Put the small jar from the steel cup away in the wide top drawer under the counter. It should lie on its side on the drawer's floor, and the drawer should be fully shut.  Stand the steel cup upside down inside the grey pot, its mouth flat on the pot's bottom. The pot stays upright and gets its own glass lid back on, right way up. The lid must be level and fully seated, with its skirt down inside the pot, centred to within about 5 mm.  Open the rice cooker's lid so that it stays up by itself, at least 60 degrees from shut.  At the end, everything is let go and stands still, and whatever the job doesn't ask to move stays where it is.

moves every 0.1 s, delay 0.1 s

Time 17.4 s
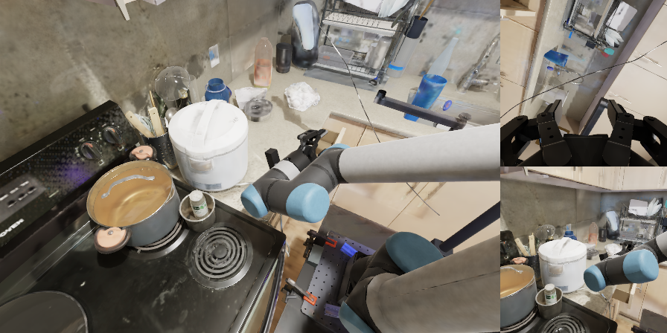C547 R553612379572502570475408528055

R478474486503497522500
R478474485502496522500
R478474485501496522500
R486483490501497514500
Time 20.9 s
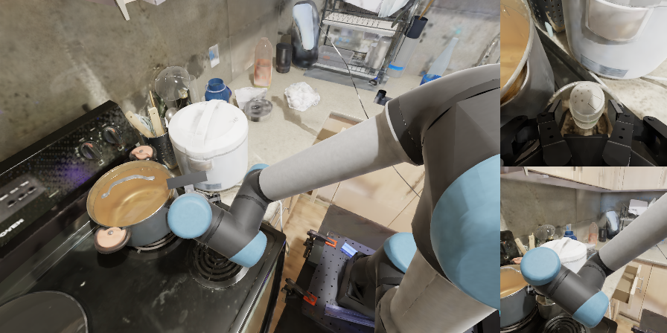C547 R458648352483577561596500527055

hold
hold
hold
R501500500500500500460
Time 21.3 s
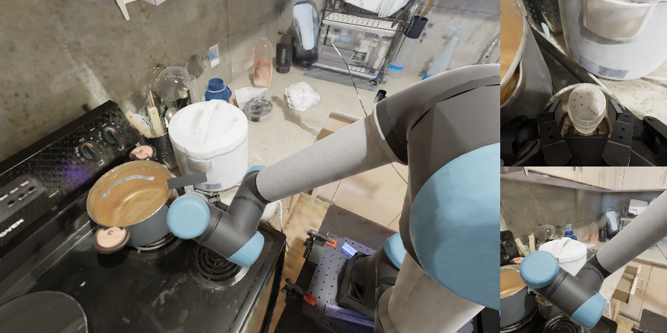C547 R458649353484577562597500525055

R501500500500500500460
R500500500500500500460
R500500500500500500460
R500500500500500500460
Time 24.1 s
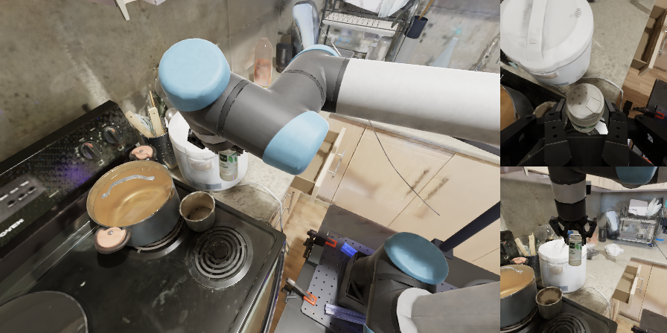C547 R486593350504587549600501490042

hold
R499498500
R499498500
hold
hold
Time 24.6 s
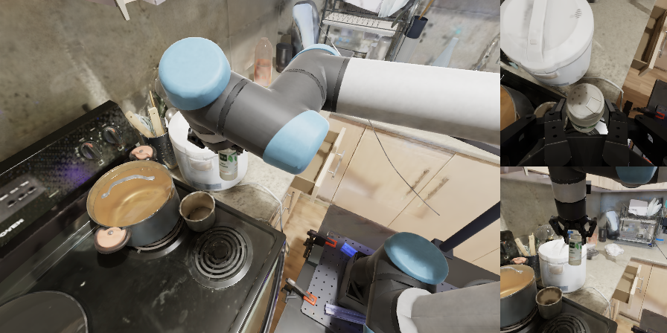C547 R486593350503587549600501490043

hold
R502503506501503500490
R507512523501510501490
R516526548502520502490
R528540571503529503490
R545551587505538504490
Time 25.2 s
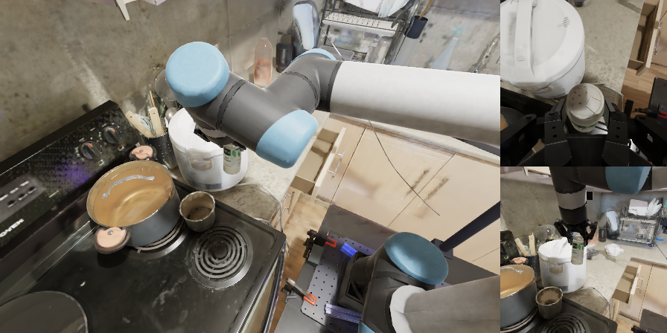C547 R490598361510586549597504475043

R564560595507544504490
R583566595508548504490
R600568587509550503490
R613567574510550502490
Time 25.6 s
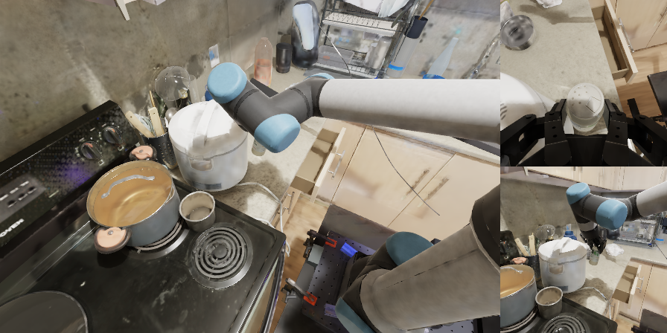C547 R514620395532583545568513428043

R620565557511549501490
R618560538511546500490
R609552521510541500490
R593543508508534499490
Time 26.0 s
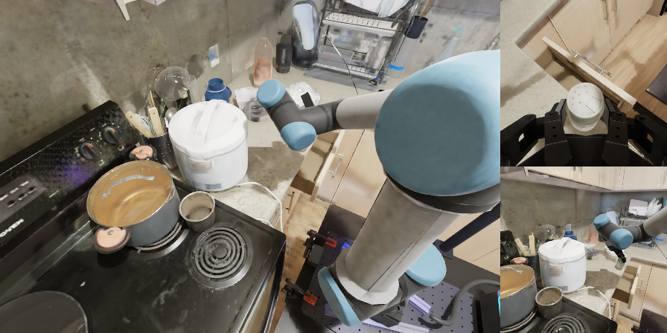C547 R556642415554579530514527405043

R571533500506526499490
R544520497504516499490
R520510498502507500490
R506504498
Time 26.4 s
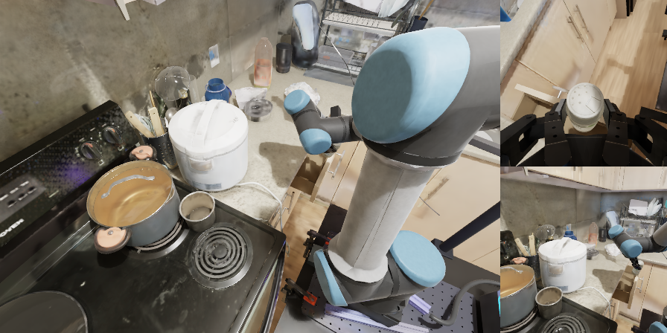C547 R579652416562576519486534407043

R501502498
R501502498
R501502499
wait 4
R500505500500501501490
R497518501500502506490
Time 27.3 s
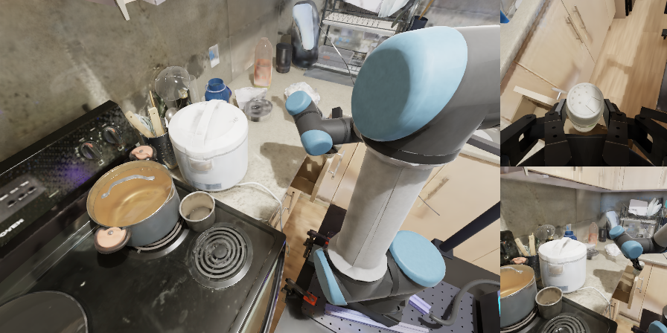C547 R581653416562576518485534407043

R493536503500504514490
R488551505501506521490
R484559507502508526490
R480561508503509529490
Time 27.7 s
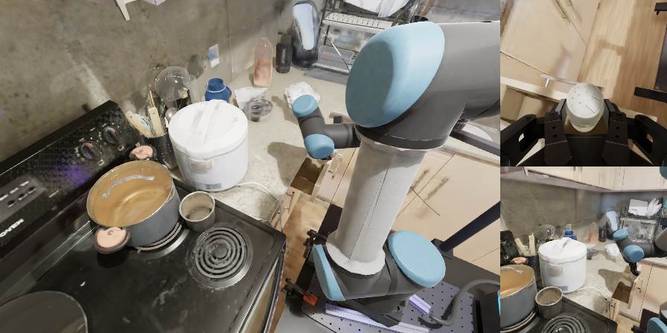C547 R577667417547587516474531409043

R478558508503509530490
R476551508504509530490
R477542508504508528490
R479532508504507525490
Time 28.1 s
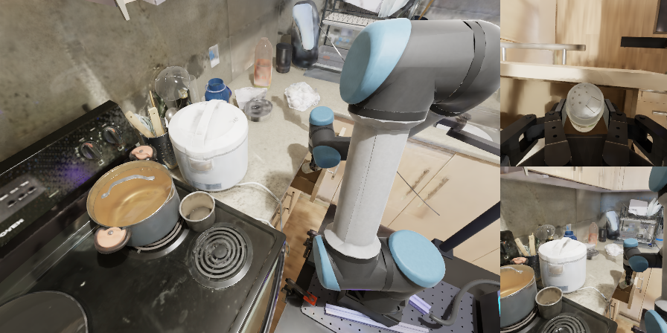C547 R569687420514598517454521414043

R484521506503506519490
R490512504503504512490
R495505502501502505490
R498502501
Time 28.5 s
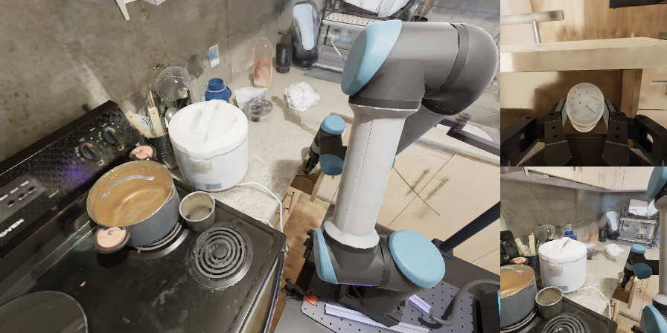C547 R564694422493598520444513418043

hold
hold
hold
R499505505503498503490
R499514514508493509490
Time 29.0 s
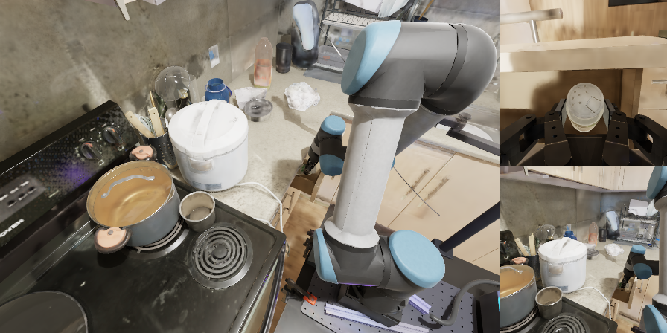C547 R564695423493598521444513418043

R500521522513489514490
R501517519513490513490
R501509509507494507490
R500502501502498502490
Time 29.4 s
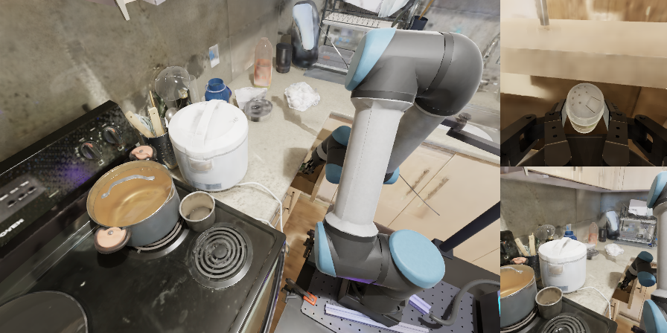C547 R564700429476592532451517414043

hold
hold
hold
hold
R500500500500500500516
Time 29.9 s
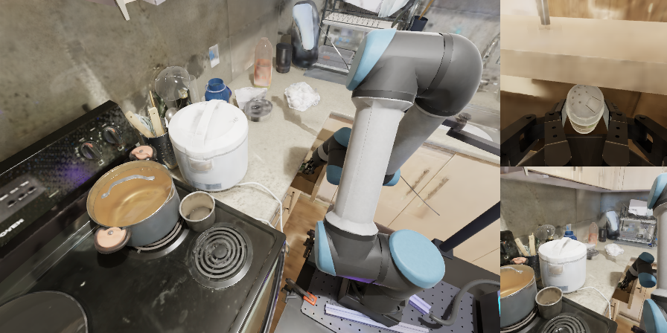C547 R564701429475591533452517414043

R500500500500500500516
R500500500500500500516
R500500500500500500513
hold
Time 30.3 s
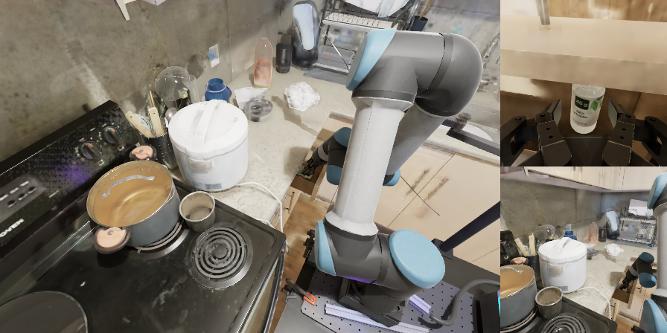C547 R564701429475591533452517414058

hold
R506485493499500498500
R513471486499501497500
R518459481499501495500
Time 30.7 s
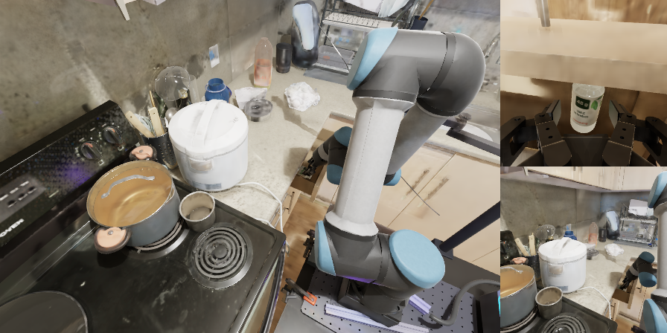C547 R565698428476592532452517414058

R519460482500501495500
R519459482500501495500
R520460482500501495500
R513474489500501497500
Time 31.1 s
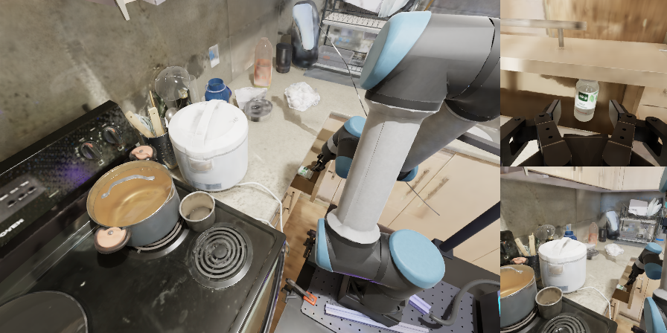C547 R571683421482593531452520414058

R506489496
hold
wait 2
R513507494500500498500
R540522479501501494500
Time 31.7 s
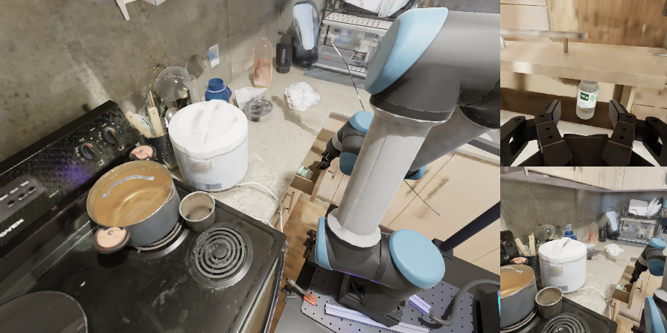C547 R574679419484594532452521415058

R561532463501502491500
R554528463500502491500
R527514480499501495500
R507504495
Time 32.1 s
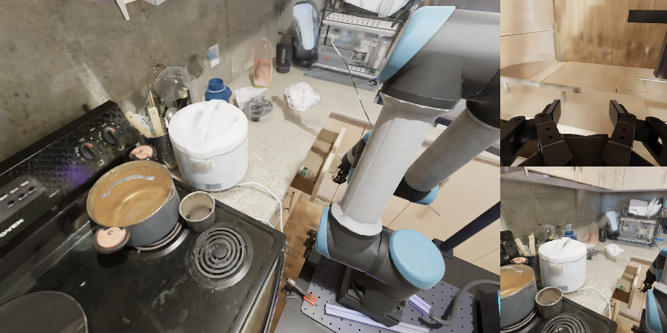C547 R591688408493594533452526416058

hold
hold
hold
R501506500
R502512500499500501500
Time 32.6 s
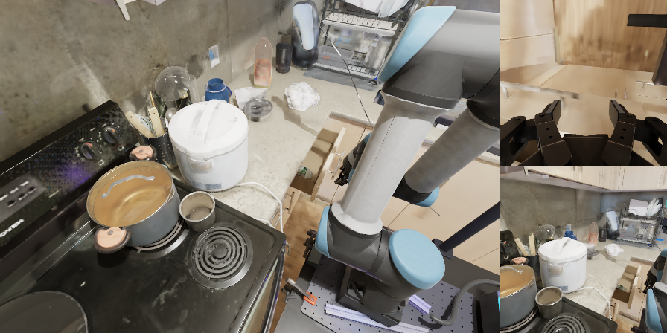C547 R592689407494595532453526416058

R503516500
R503516500498500501500
R503516500
R503516500498500501500
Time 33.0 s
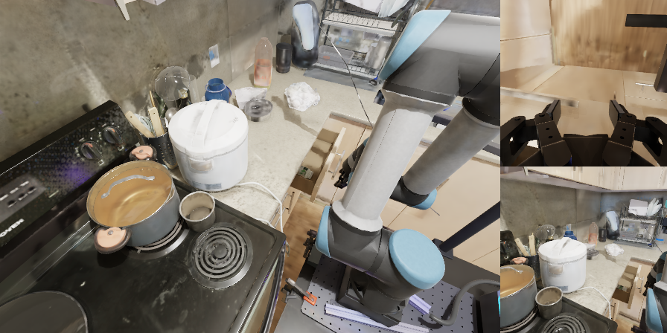C547 R593694407493595530452524415058

R503516500
R503516500499500502500
R502511500
R501511501
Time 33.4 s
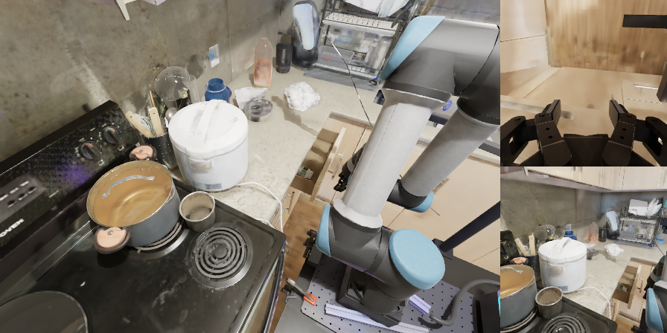C547 R594699407492595529452522415058

R500512502
R499517502499500500500
R499513502
R494508504
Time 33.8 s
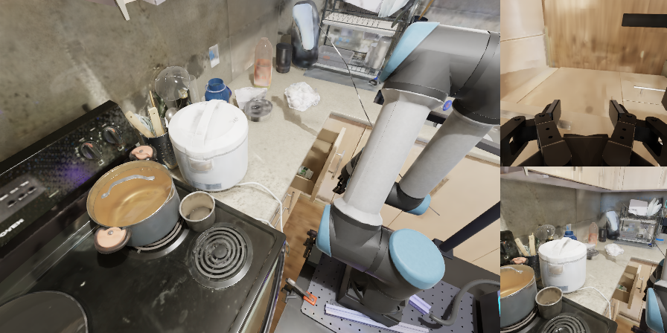C547 R594705407492596528452521415058

R489504507
R489503506499500500500
R490502506
R488501507499500501500
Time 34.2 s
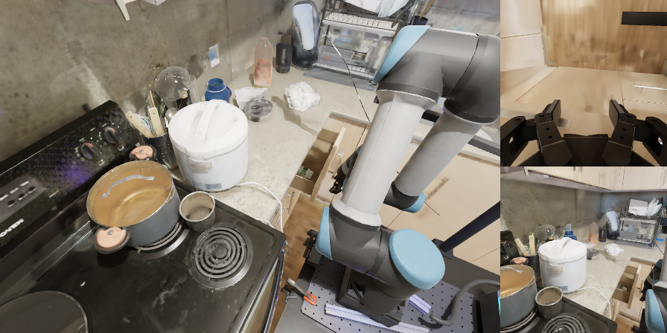C547 R591706409492596527452520415058

R485500509
R484500509500499502500
R485500509
R484500509
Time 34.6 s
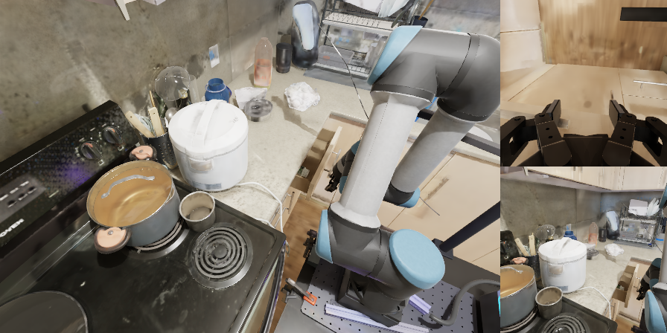C547 R587707411491596527452519415058

R484500509
R484500509500500501500
R489500506
R489500506500500502500
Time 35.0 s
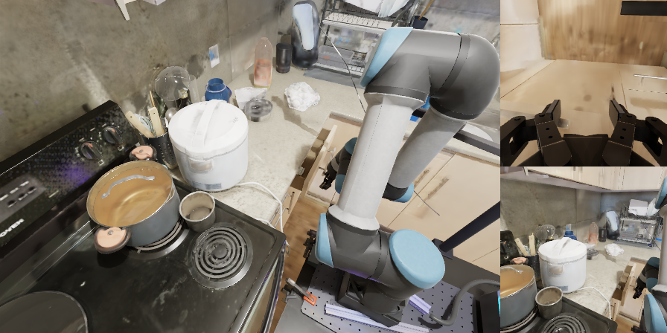C547 R582706415489596526452518414058

R487501507501499503500
R484501509501499504500
R484500509501499504500
R484500509501499504500
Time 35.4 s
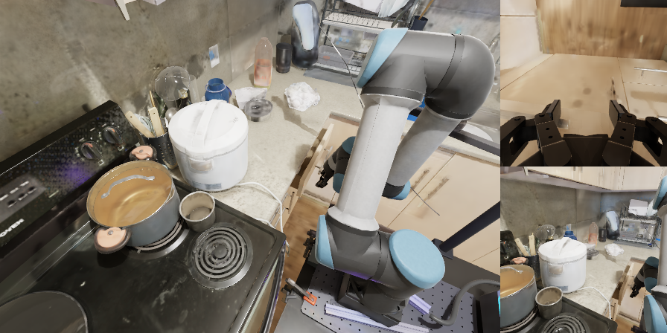C547 R577707417486595527452517414058

R483500509501499504500
R484500509501499504500
R485500508501500504500
R488500506501500503500
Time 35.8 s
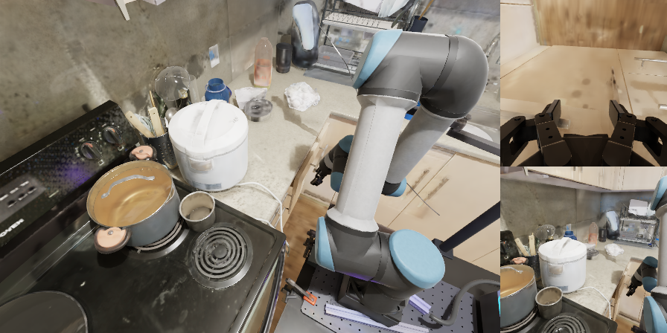C547 R572707420482594528452516414058

R489500506501499503500
R489500506501499504500
R488500506501499504500
R489500505501499504500
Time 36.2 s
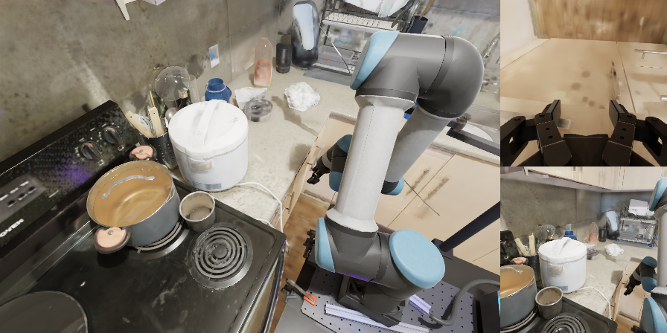C547 R569707422478593529451515414058

R491500505501499503500
R491501505501499504500
R492501504501500503500
R492500504
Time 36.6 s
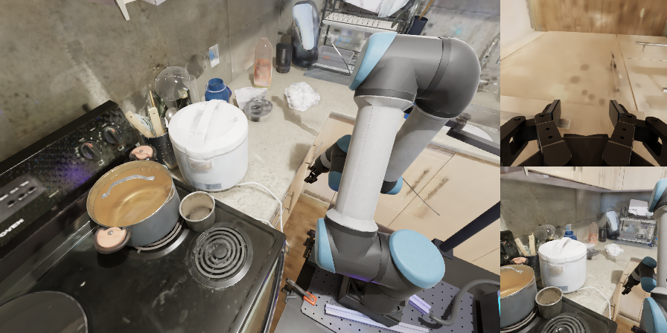C547 R566707423474592529451514414058

R494500503501500502500
R494500503
R494500503501499503500
R495500503
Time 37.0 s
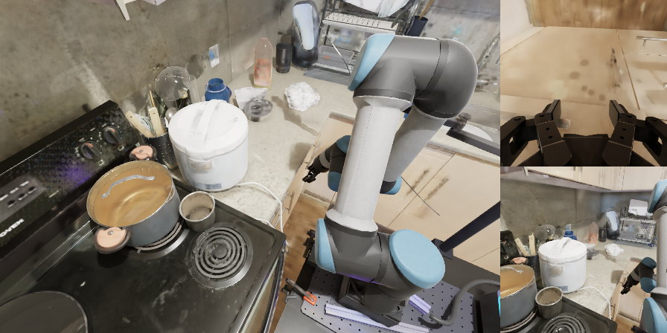C547 R564707424472591530451513414058

R495500503
R496500502
R496500502501499502500
R496500502
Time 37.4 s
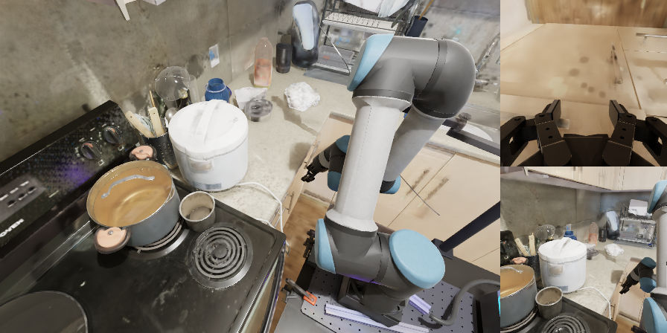C547 R563707425470590531451513414058

R496500502
R496500502
R496500502500500501500
R496500502
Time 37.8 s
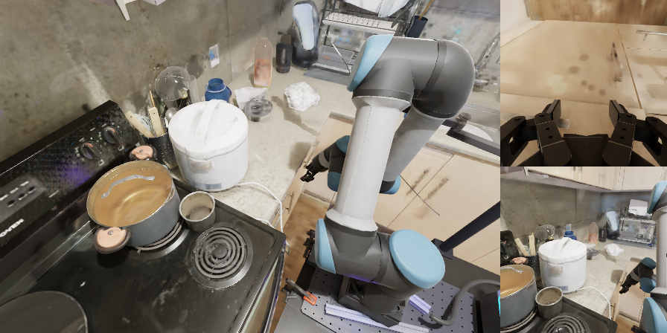C547 R562707426469590531451513414058

R496500502500500502500
R496500502
R495500502
R496500502501500501500
